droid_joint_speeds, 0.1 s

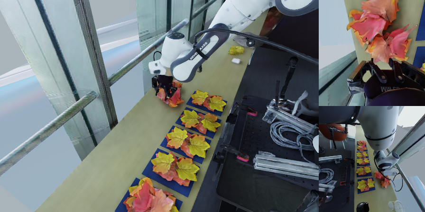R joints -11 53 9 -93 -12 157 -81, 715 -34 45, 17 1 -99, -98 8 -17, 55. Camera 345 637 682, 37 -64 -68, -87 -50 0

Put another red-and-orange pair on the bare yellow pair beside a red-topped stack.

[0.00, -0.19, 0.04, -0.07, 0.01, -0.13, 0.02, 0.58]
